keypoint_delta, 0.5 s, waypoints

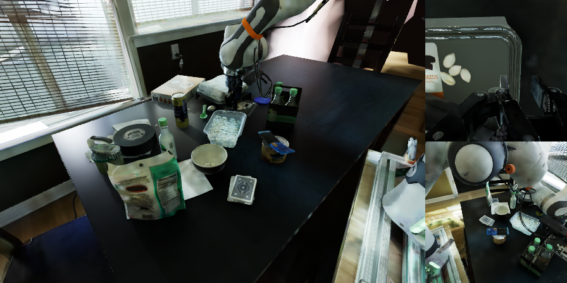R 79 446 857, -1 100 0, -48 -1 -88, 33. Camera 480, -2 59 81, 100 4 0

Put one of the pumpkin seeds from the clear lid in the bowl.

R499519505503499506499500498
